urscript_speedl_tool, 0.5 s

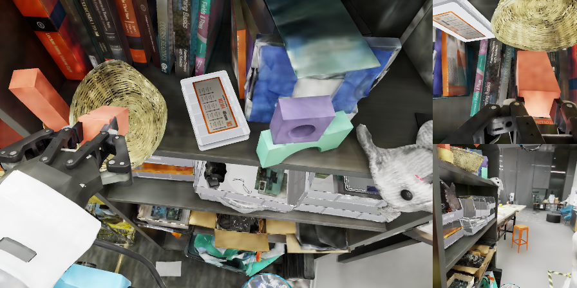R -146 300 181, 7 46 89, -100 -3 9, 29. Camera 858, 0 89 46, 100 0 0

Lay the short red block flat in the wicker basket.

speedl(in_tool([-0.014, 0.064, 0.107, -0.01, -0.02, -0.03]), a=5)
rq_move(255)
